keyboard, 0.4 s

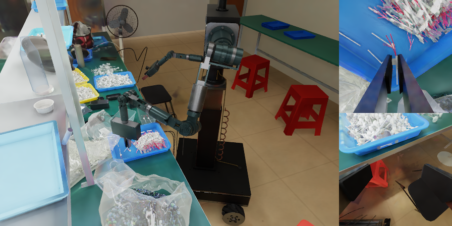R -207 902 1869, -73 68 11, 15 0 99, 80. L -224 888 993, 1 100 0, 92 -1 -40, 8. Base. Camera 954, 0 56 83, 100 0 0

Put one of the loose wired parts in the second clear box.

L> a10 r40 w47 x7
